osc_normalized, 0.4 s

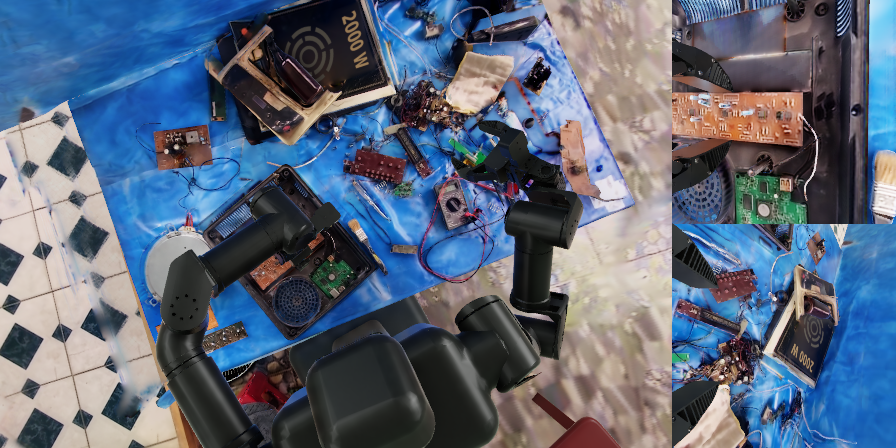R 358 -445 205, 75 30 -59, 37 -93 -1, 94. L 332 33 52, -3 17 -98, -98 -19 0, 53. Camera 245 -57 1401, 7 -4 -100, -49 -87 0

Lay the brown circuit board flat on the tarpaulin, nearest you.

[0.000, 0.000, 0.000, 0.000, 0.000, 0.000, -1.00, -0.073, 0.162, 0.213, -0.052, -0.007, -0.054, -0.05]
